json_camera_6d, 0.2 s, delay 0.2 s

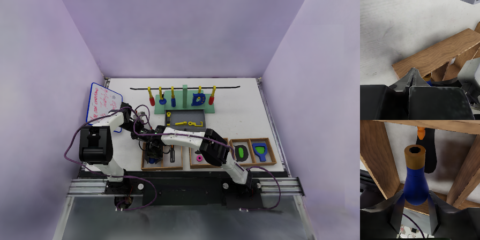R -152 222 925, -27 55 79, 96 12 24, 35. L -190 114 981, 58 41 71, 82 -32 -49, 0. Camera 950, -1 -52 -86
{"right": {"position": [-0.152, 0.222, 0.925], "rotation": [-0.036, -0.825, 0.564, 0.962, 0.124, 0.243], "gripper": 0.035}, "left": {"position": [-0.190, 0.114, 0.981], "rotation": [-0.025, -0.857, 0.514, 0.815, -0.315, -0.486], "gripper": 0.000}}

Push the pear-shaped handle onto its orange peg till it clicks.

{"right": {"position": [-0.151, 0.229, 0.936], "rotation": [-0.046, -0.815, 0.577, 0.957, 0.130, 0.260], "gripper": 0.000}, "left": {"position": [-0.190, 0.114, 0.981], "rotation": [-0.025, -0.857, 0.514, 0.815, -0.315, -0.486], "gripper": 0.000}}
